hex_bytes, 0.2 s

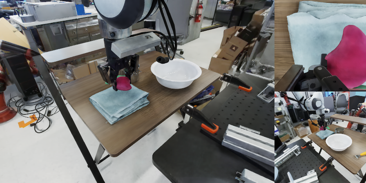R -60 289 441, 0 100 1, -75 1 -66, 54. Camera 372, -1 59 81, 100 2 0

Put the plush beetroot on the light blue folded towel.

7FB80D8FD806805807DA2
